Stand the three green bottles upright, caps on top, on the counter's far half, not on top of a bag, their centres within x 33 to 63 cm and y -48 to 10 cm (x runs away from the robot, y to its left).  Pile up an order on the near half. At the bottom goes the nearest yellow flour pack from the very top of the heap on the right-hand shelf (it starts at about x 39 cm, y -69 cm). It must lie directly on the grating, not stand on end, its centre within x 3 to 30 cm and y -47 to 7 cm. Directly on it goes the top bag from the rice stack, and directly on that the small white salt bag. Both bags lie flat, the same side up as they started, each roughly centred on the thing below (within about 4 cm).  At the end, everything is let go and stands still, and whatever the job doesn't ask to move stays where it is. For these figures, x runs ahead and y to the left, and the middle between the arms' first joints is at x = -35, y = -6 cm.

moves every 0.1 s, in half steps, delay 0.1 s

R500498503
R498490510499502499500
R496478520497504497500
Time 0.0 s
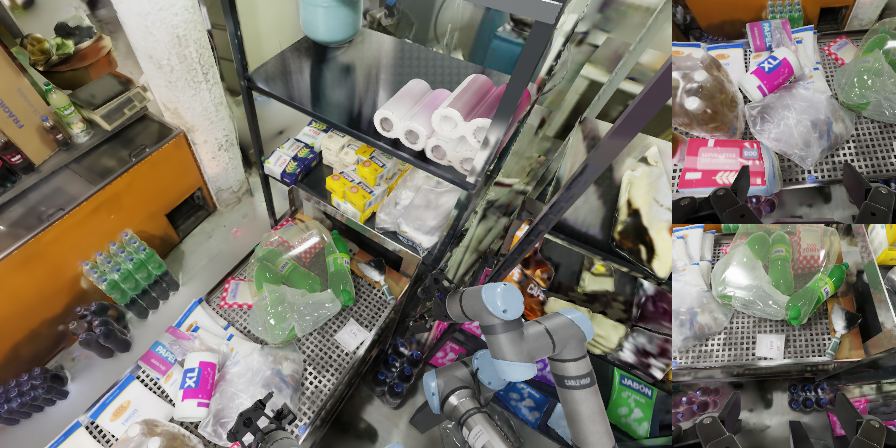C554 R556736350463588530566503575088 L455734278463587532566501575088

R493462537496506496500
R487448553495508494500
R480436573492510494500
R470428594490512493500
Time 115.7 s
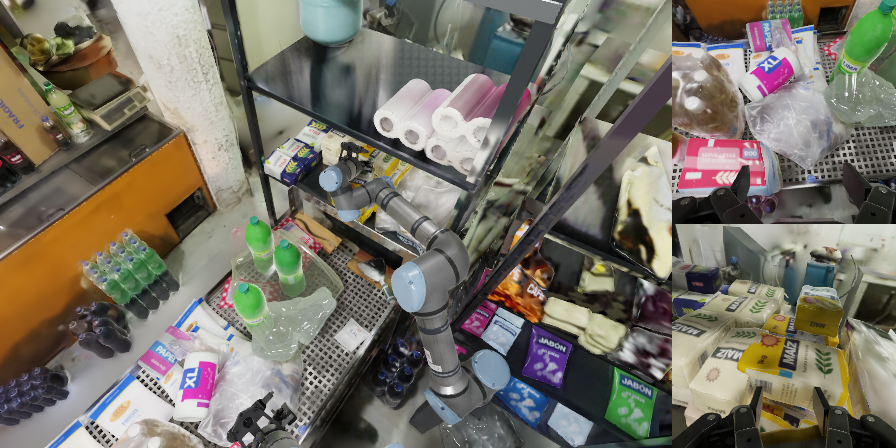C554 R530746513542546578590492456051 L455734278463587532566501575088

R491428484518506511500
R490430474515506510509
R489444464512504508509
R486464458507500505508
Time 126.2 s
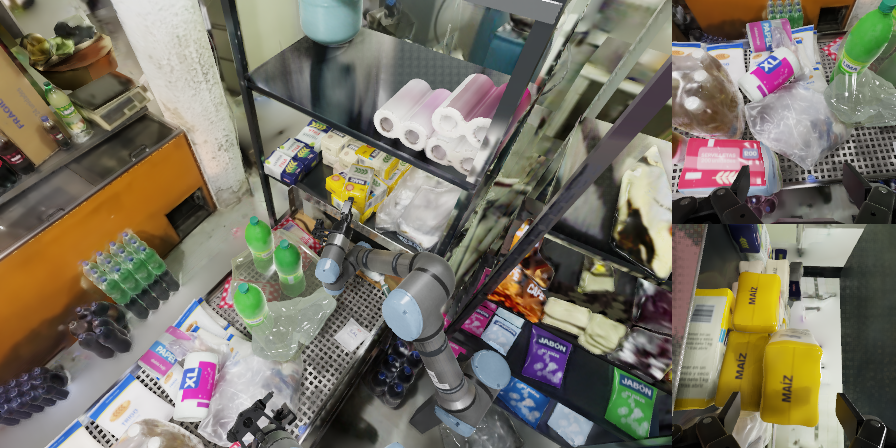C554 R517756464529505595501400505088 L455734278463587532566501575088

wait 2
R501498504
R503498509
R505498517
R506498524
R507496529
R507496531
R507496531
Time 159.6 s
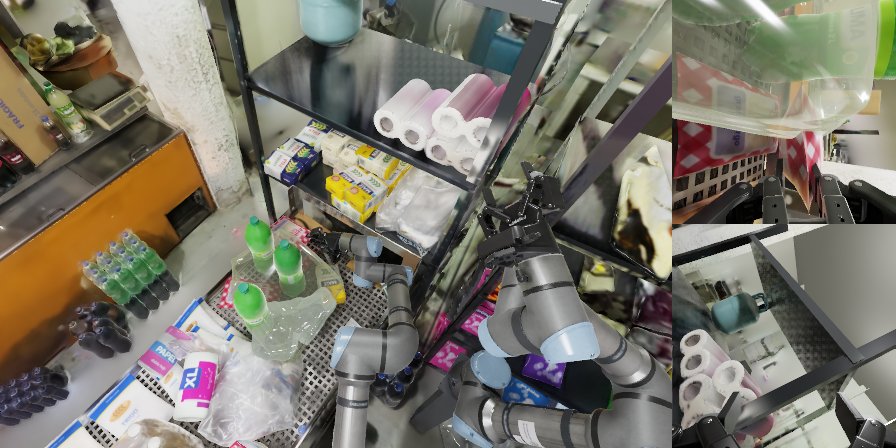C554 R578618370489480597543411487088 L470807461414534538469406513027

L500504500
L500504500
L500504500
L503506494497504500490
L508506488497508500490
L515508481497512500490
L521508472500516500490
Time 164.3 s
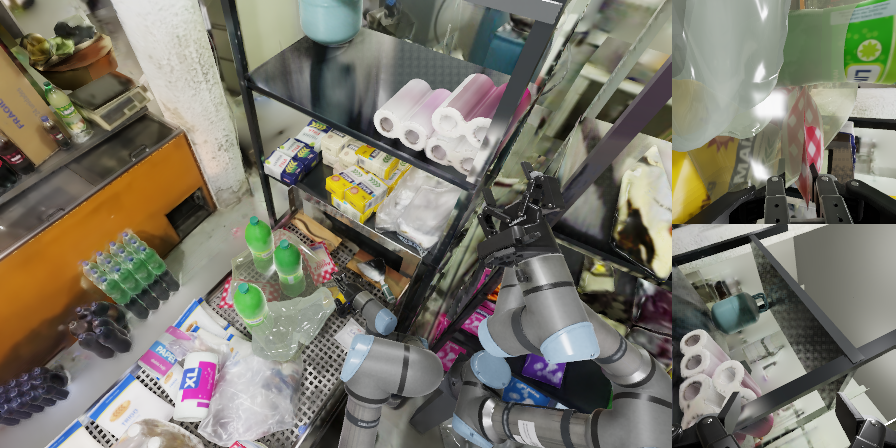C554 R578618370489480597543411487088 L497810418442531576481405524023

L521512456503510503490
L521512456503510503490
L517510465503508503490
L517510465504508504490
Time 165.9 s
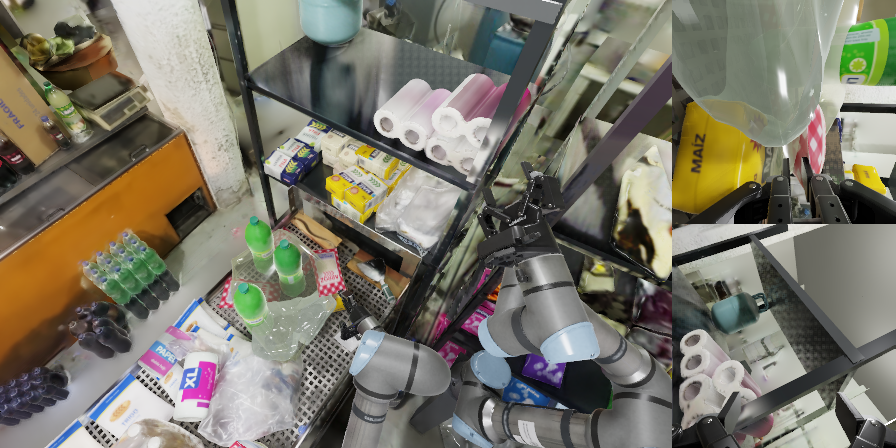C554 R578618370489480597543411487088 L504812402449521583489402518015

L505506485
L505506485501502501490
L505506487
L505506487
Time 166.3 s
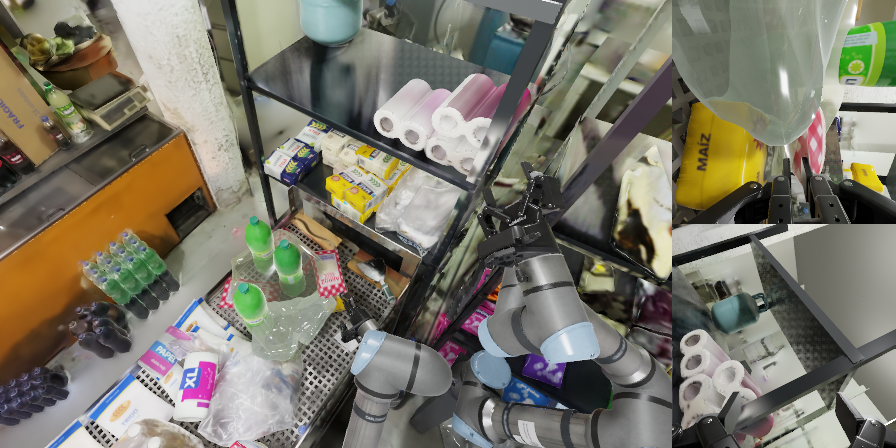C554 R578618370489480597543411487088 L505812400450520584489402517014

L503506489
L503506489499502501490
L503506492
L503506492
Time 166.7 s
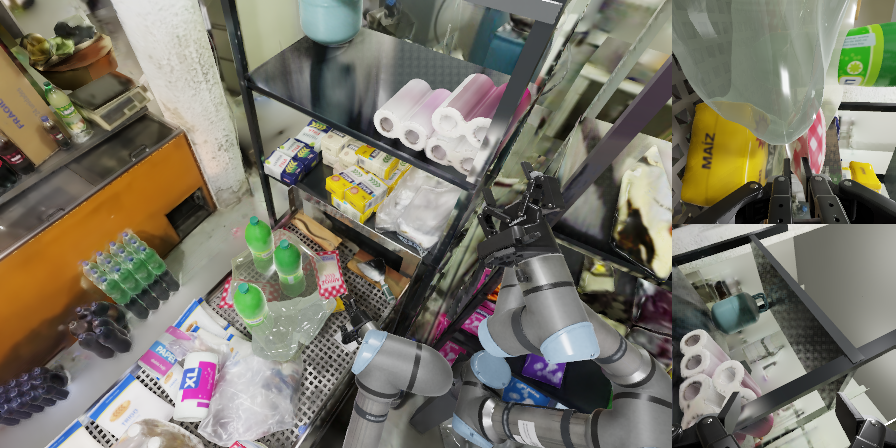C554 R578618370489480597543411487088 L505812399450520584490402517014

L503506492501502501490
L503504492
L503504492
L503504492
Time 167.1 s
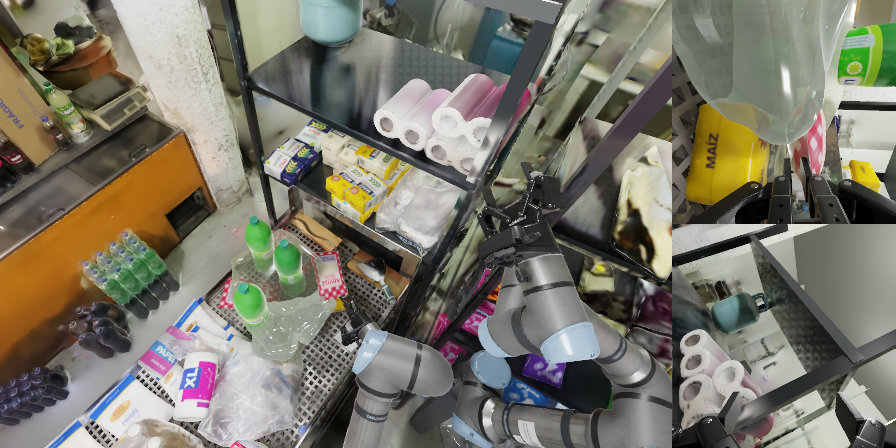C554 R578618370489480597543411487088 L506812398450519585490402517013

L503506492
L503506492499502501490
L503506492
L503506494
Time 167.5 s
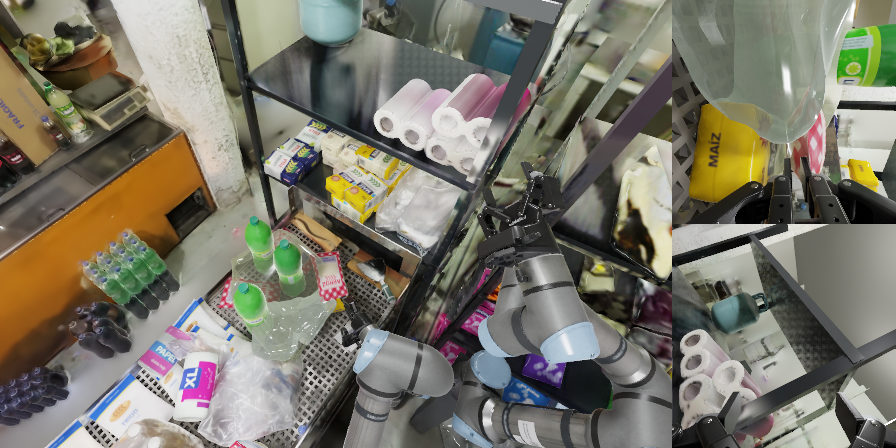C554 R578618370489480597543411487088 L506812397451519585490402516013

L502504496
L501504499
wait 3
L500502497501502501490
L502500496504502502490
L505498487510502505490
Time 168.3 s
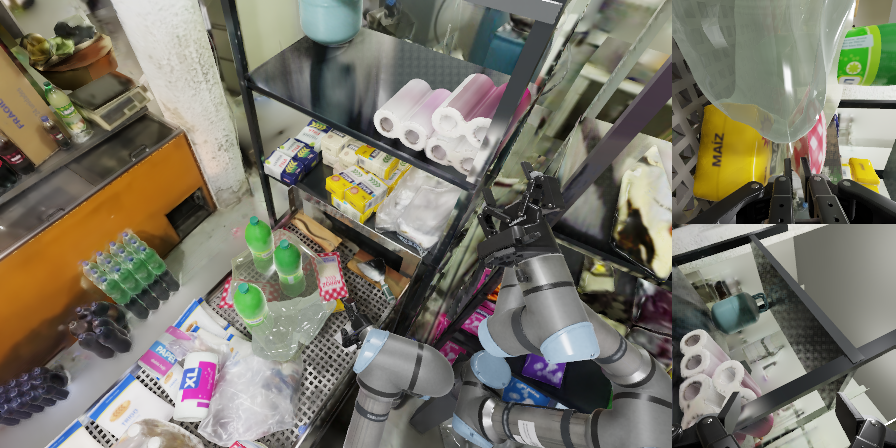C554 R578618370489480597543411487088 L506812396451519585491402517012

L505496482515504508490
L506496483514502506490
L506496480511502506490
L506496480510502505490
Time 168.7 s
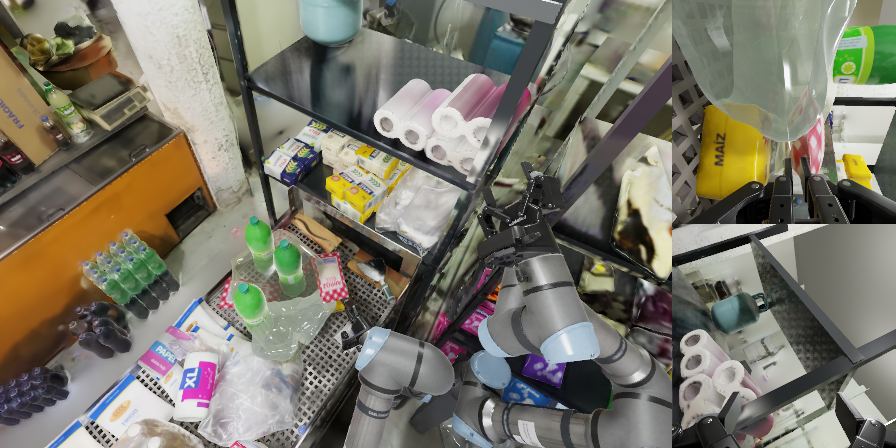C554 R578618370489480597543411487088 L507812395452514587494401512012

L507496478507502505490
L507498478506502503490
L505498479
L504498480
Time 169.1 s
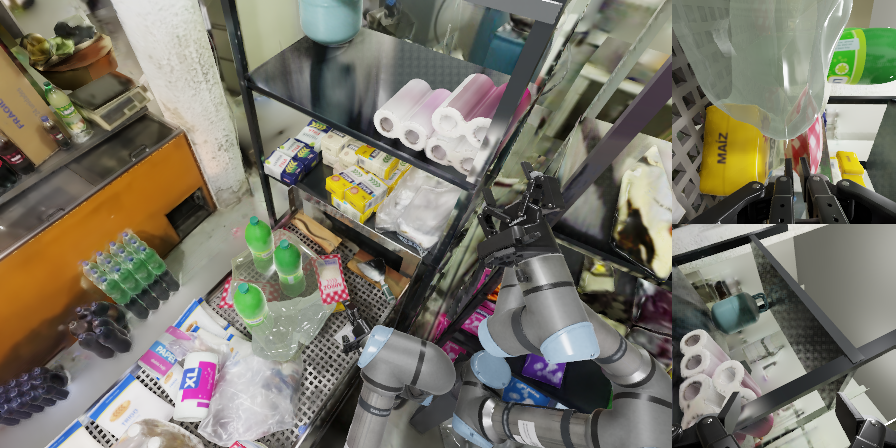C554 R578618370489480597543411487088 L508812392453510588496401510011

L503500486
L503500486503500500490
L503500486
L502500487
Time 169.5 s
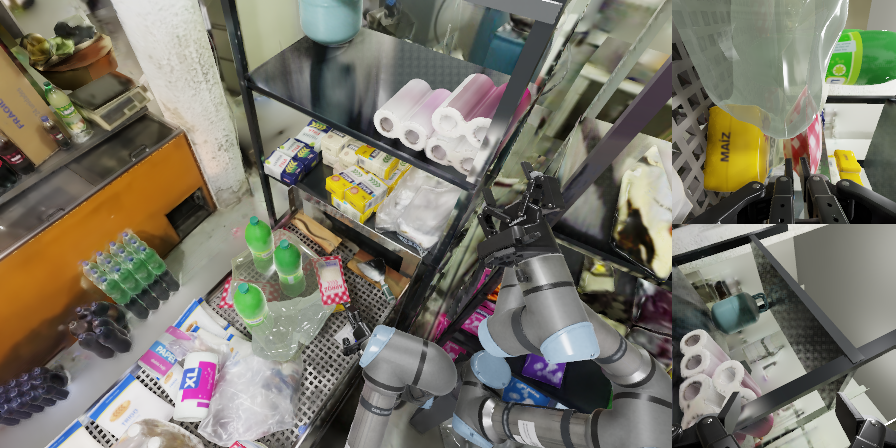C554 R578618370489480597543411487088 L508812390453509588496400509011

L502500487
L503500489
L502500490503500500490
L502500490
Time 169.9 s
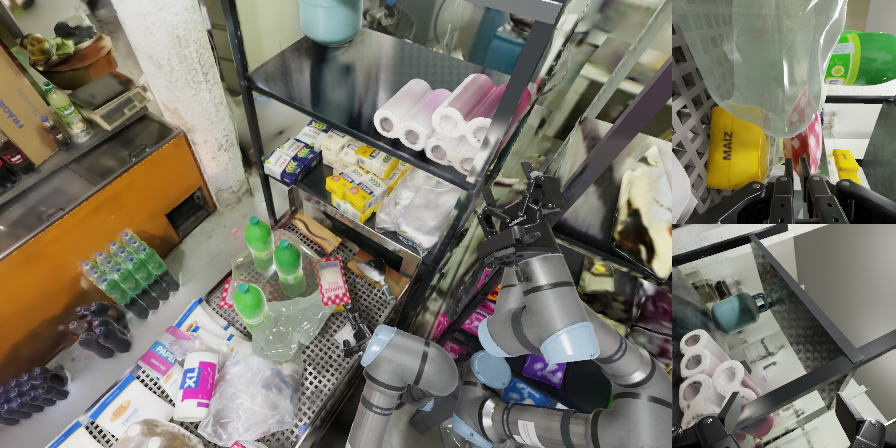C554 R578618370489480597543411487088 L509812389454509588496400508010

L502500490
L502500490
L502500490
L502500490
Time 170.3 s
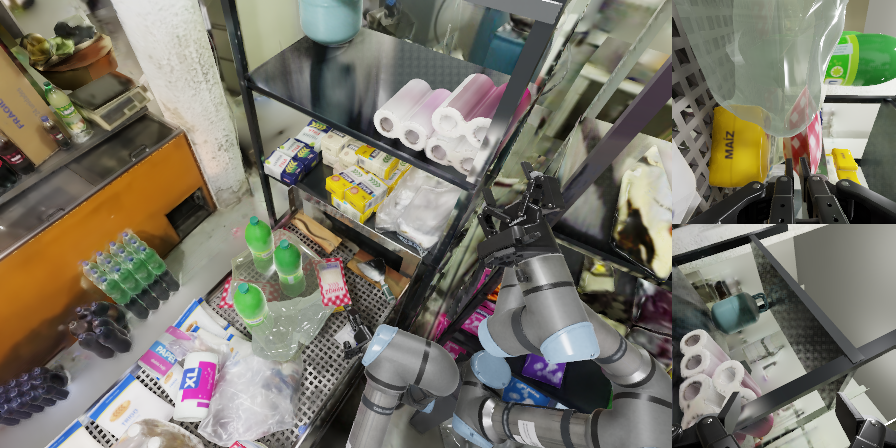C554 R578618370489480597543411487088 L509812388454508588496400507010

L502500493
L502500493501500501491
L502500493
L500500492
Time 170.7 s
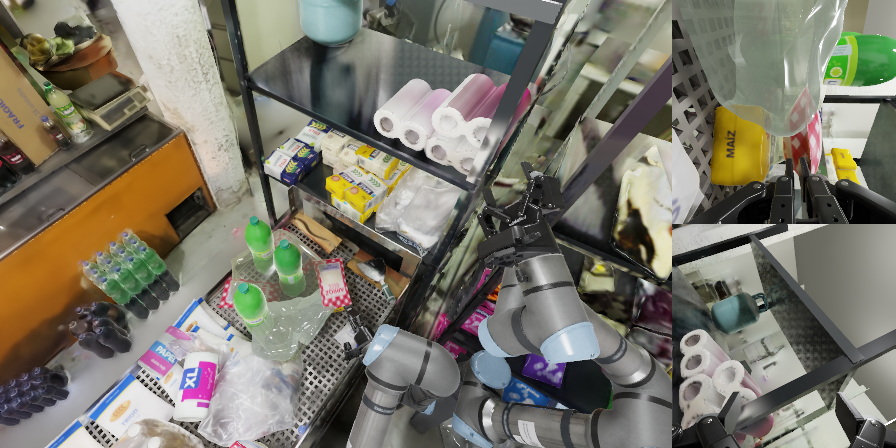C554 R578618370489480597543411487088 L510812387454508588496400507009

L502500493
L500500494
L499500496
hold
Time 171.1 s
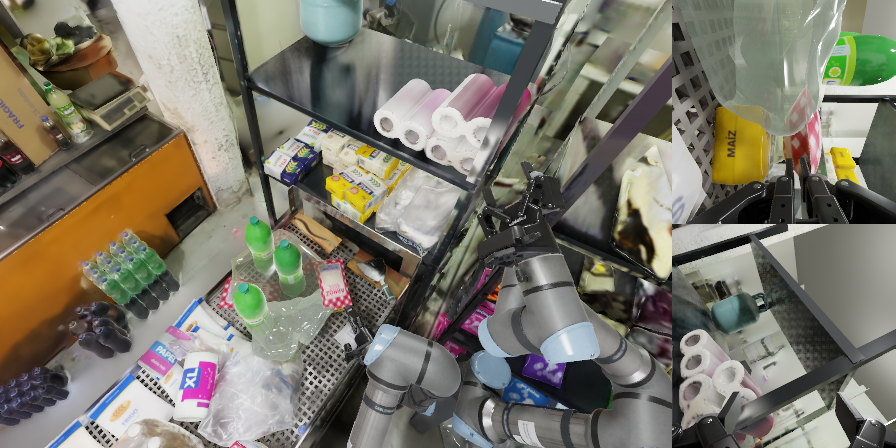C554 R578618370489480597543411487088 L510812386454507588497400507009

hold
hold
L499498499499500499514
L500496500494500497513
L503496494486500491521
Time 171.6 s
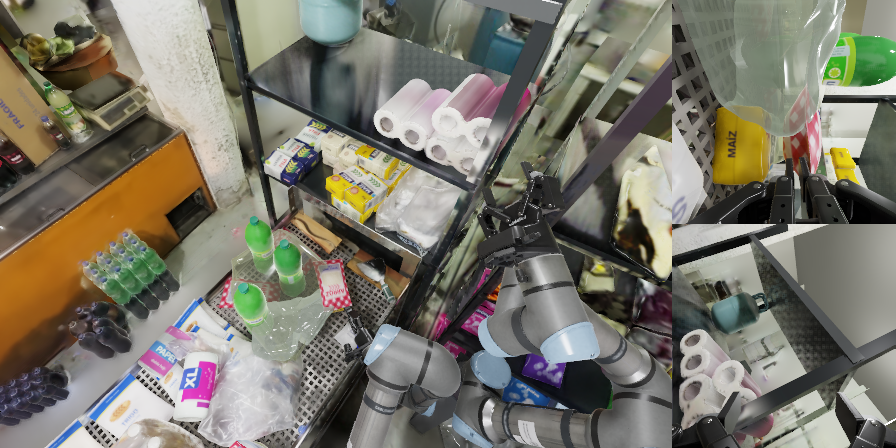C554 R578618370489480597543411487088 L510812386454507588497400507009

L508494488479500489521
L514496479478500488520
L518496472478500488507
L521496467478500488500
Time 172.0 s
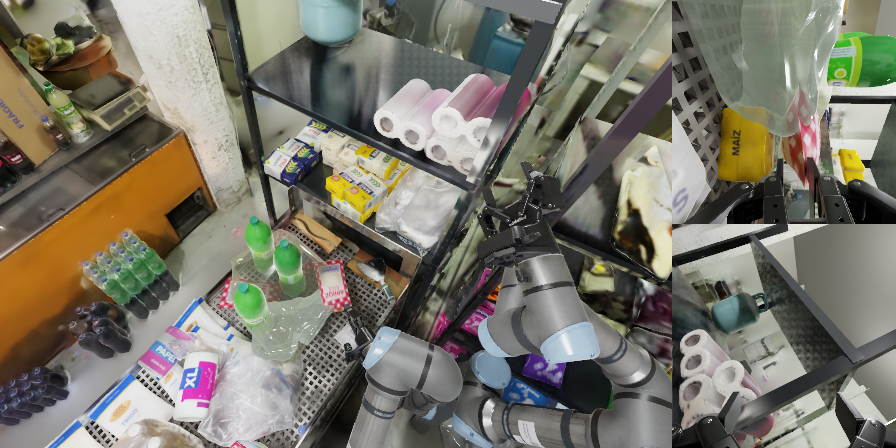C554 R578618370489480597543411487088 L510812384454516587493401514028

L521496464479500489500
L520482465475502491508
L518472467472504493508
L515448472463508496524
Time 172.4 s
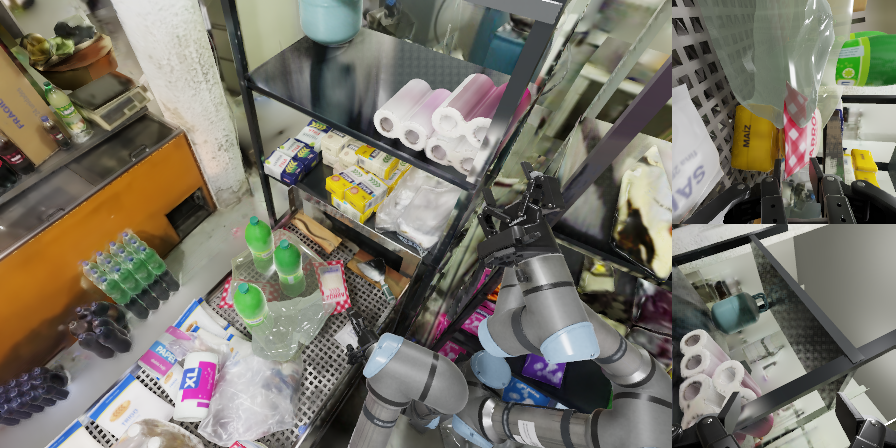C554 R578618370489480597543411487088 L513811380455526585489403524030

L512428478456512500524
L511412482449514501538
L508402482445514502533
L505396482443516504540
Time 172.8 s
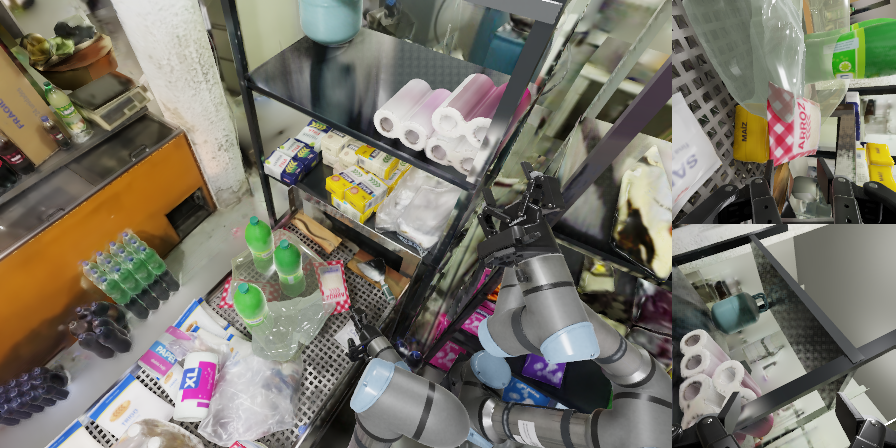C554 R578618370489480597543411487088 L515803378459541582490409540050

L505392479442516505533
L503416483456512503526
L502440487469508502516
L500464492482504501510
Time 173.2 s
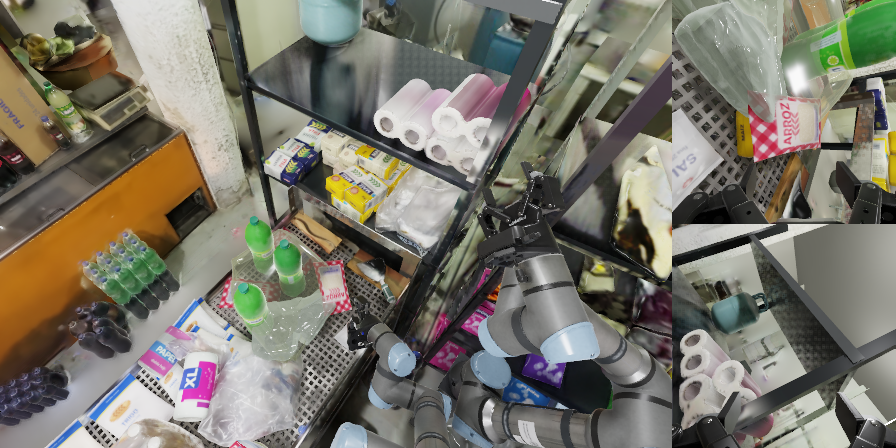C554 R578618370489480597543411487088 L515791376462557573495420560082

L500482494492502500500
L500490497
L500494500
hold
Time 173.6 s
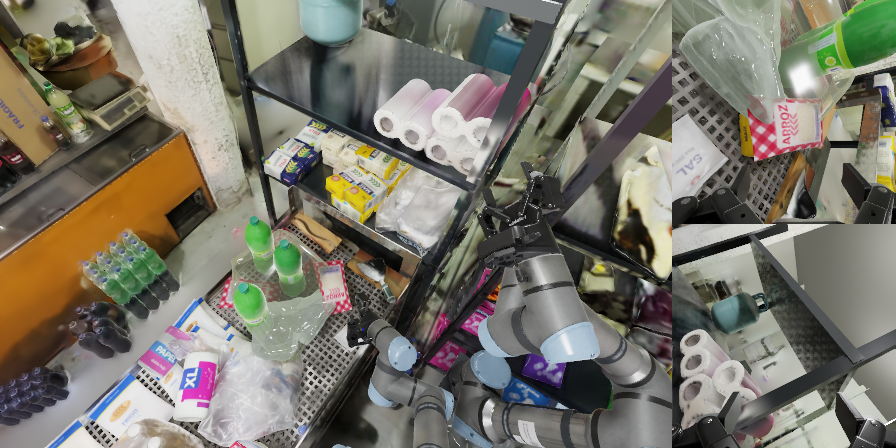C554 R578618370489480597543411487088 L515788375463561570496424565087

hold
hold
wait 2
L500502500
L500506500497504503500
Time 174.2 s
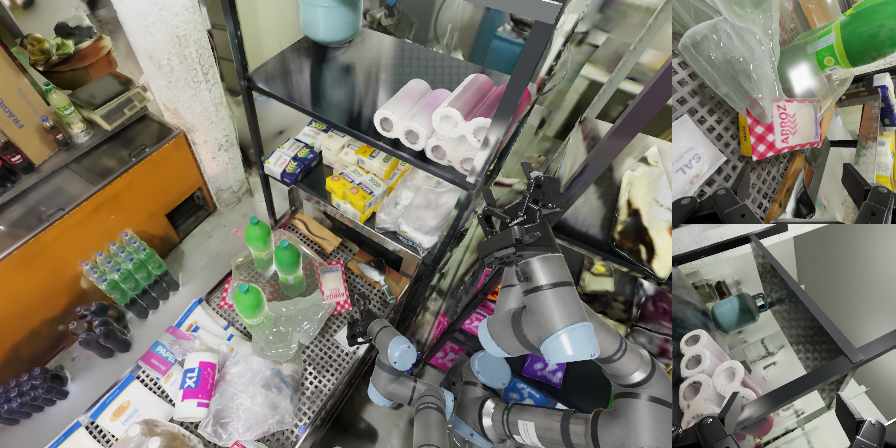C554 R578618370489480597543411487088 L515788376463562570496424565087

L500510500494506505500
L500514500490510510500
L500518500487516512500
L499522501481520515500
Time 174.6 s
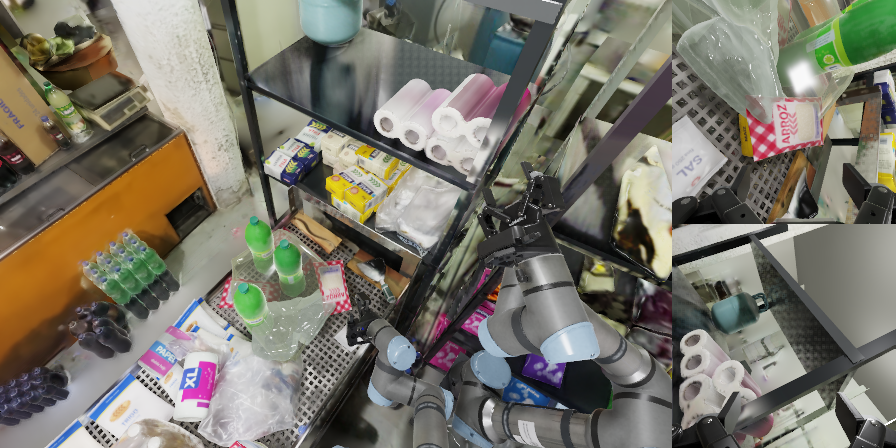C554 R578618370489480597543411487088 L515789376464562570498425566087

L499526501477526519500
L497530500474530522500
L497534500471534524500
L497536500468538527500
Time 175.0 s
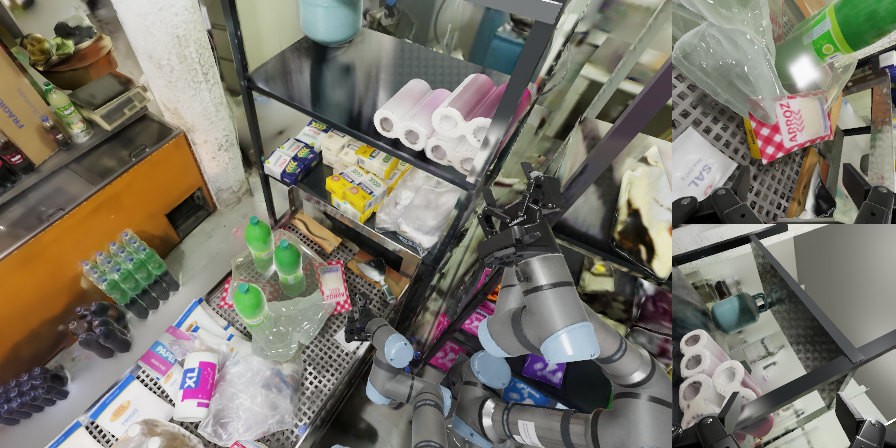C554 R578618370489480597543411487088 L515791376466565568511431572087

L496540498466542528500
L496542498464548528500
L496546498462552530500
L496548496461556531500
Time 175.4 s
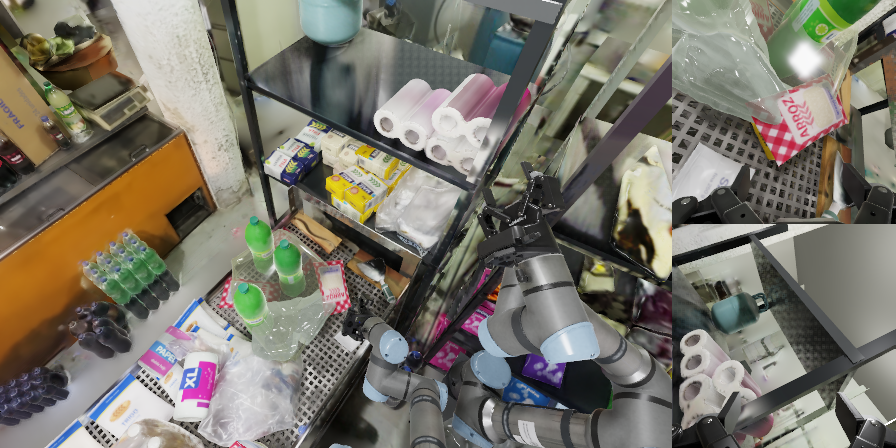C554 R578618370489480597543411487088 L515796376469571564531444577087

L496548496461560531500
L496550493459562530500
L495550491459566530500
L496550490461570528500
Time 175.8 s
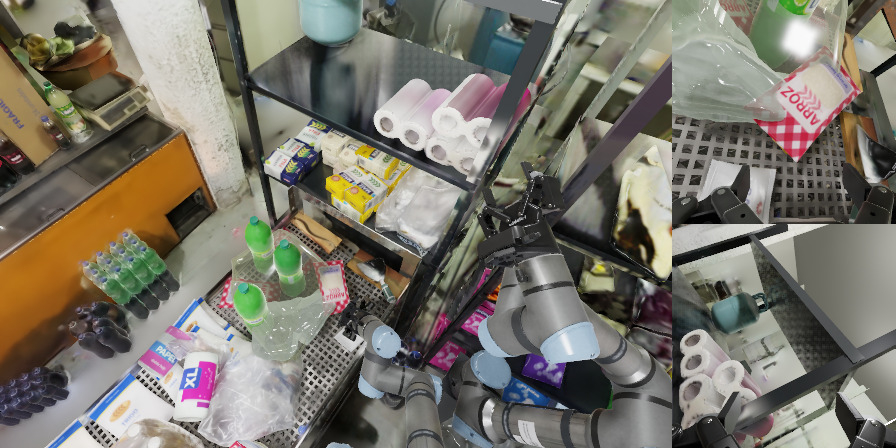C554 R578618370489480597543411487088 L514802375475577558556462574087

L496550487461572528500
L496550487462574527500
L498548486462576524500
L498548483465578521500
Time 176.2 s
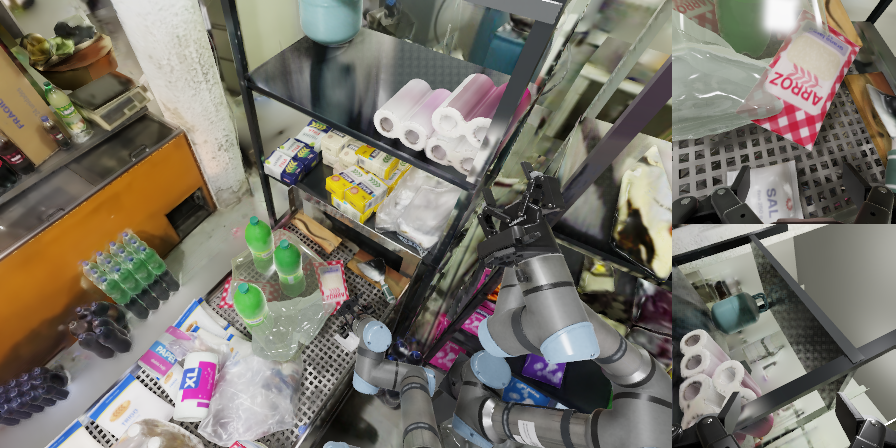C554 R578618370489480597543411487088 L514808374482584552579482558087

L498546483467578520500
L499544482470580517500
L499540482473580515500
L501538480474580513500
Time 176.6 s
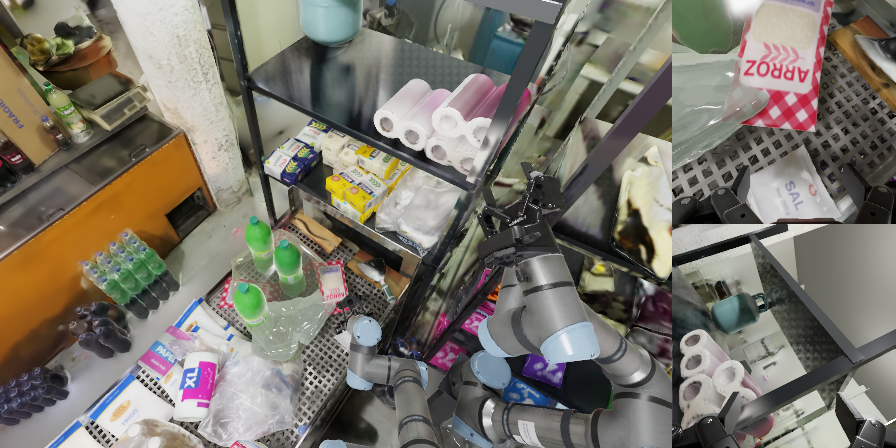C554 R578618370489480597543411487088 L513813372490589544595496531087

L501536480477578510500
L501534480480576508500
L501530480481574506500
L501528480484572504500
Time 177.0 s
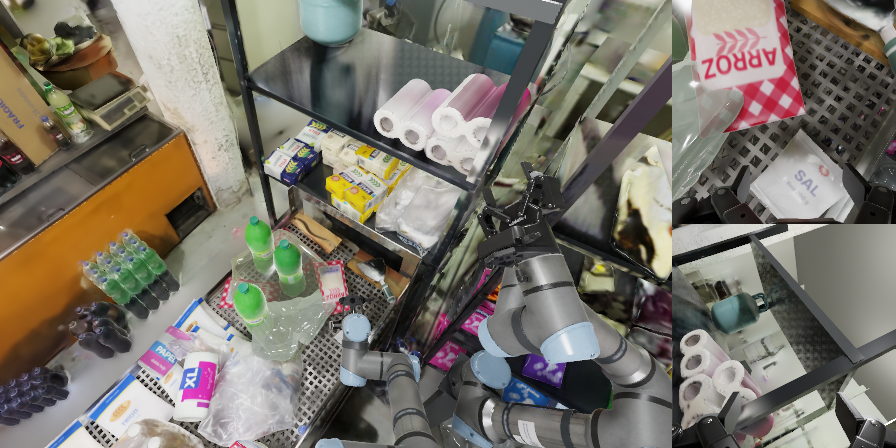C554 R578618370489480597543411487088 L513818370499593537600502498087

L501524480487570504500
L501522480490568501500
L502518482492564500500
L501516483494560500500
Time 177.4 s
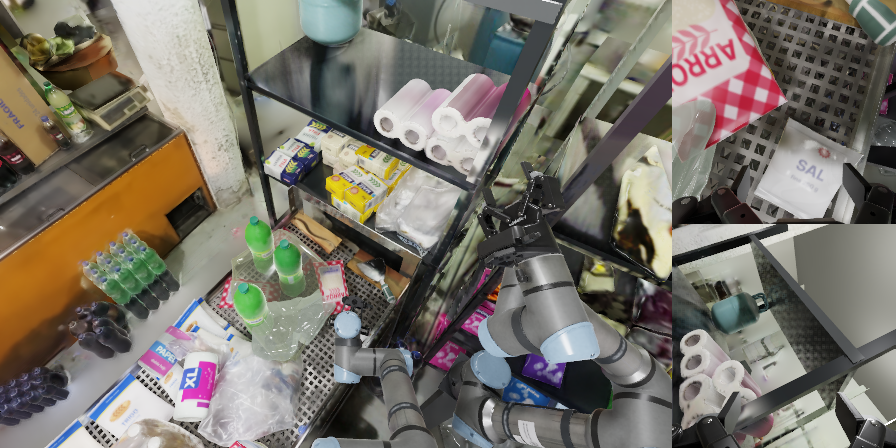C554 R578618370489480597543411487088 L514821368507595531595503469087

L502514485496556498500
L501512486497552497500
L502510487497546497500
L500508489499542496500
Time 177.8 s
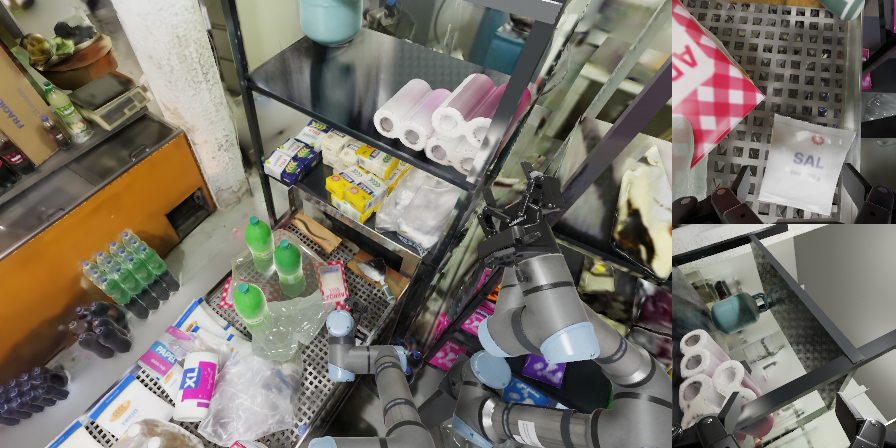C554 R578618370489480597543411487088 L514822366514595526585502447087

L502508490500536497500
L500506492500530497500
L502504493500522497500
L500504494499516499500
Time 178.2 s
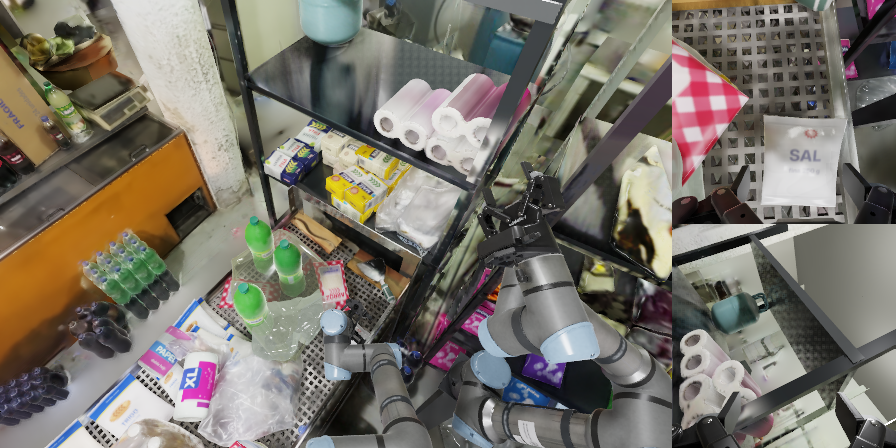C554 R578618370489480597543411487088 L514823365520595523575501434087

L502502496499510499500
hold
hold
hold
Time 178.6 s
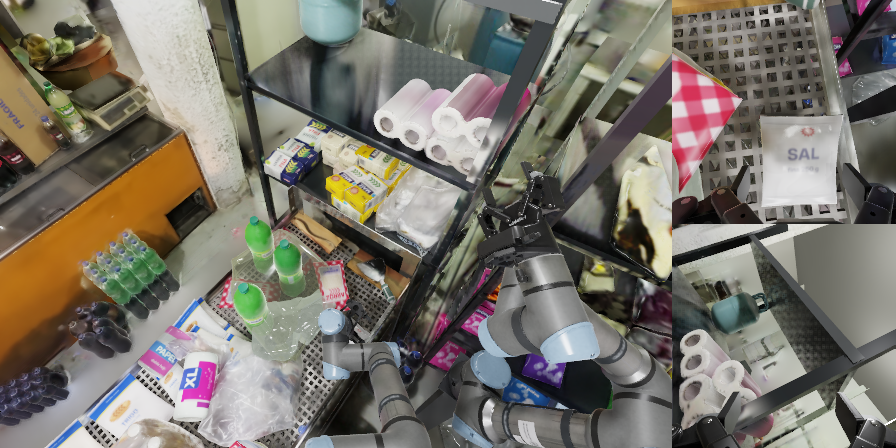C554 R578618370489480597543411487088 L514823365521595522572500431087

hold
hold
L500502500
L500504500
